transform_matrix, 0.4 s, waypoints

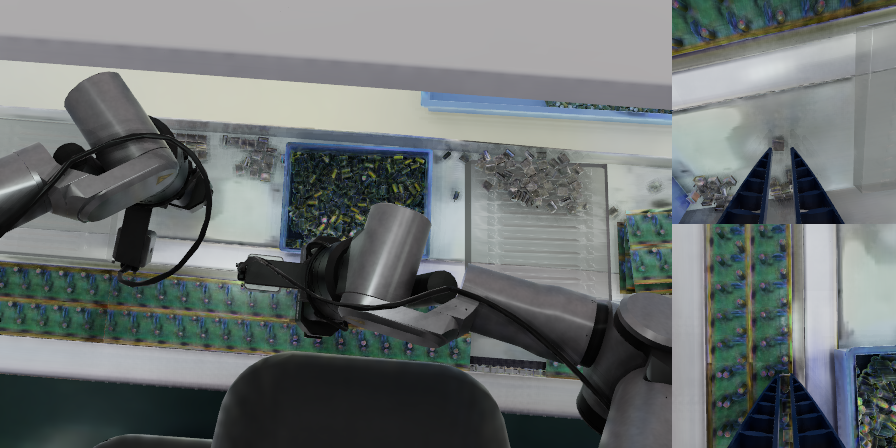R 257 36 19, 0 34 -94, 100 0 1, 9. L 374 217 31, 1 0 -100, 18 98 0, 18. Camera 129 -16 1127, 20 2 -98, 8 -100 0
right matrix: -0.002 1.000 0.005 0.257 0.939 0.000 0.344 0.036 0.344 0.005 -0.939 0.019; gripper: 0.009
left matrix: -0.983 0.182 0.006 0.374 0.182 0.983 -0.003 0.217 -0.007 -0.001 -1.000 0.031; gripper: 0.018

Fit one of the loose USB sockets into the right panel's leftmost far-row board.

right matrix: -0.002 1.000 0.005 0.259 0.939 0.000 0.345 0.034 0.345 0.005 -0.939 0.011; gripper: 0.000
left matrix: -0.984 0.180 0.005 0.374 0.180 0.984 -0.004 0.217 -0.006 -0.003 -1.000 0.031
